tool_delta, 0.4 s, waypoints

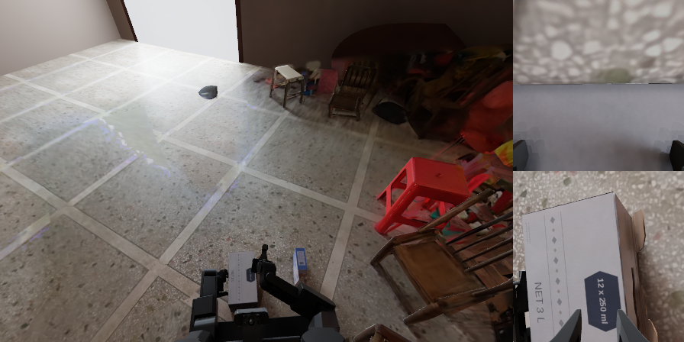R -14 1193 477, -29 85 45, 94 34 -4, 23. L -185 1399 440, 52 85 5, -7 -2 100, 91. Camera 1464, -1 71 70, 100 1 0

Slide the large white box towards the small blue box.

R502498501500500500505 L498501500500499501498
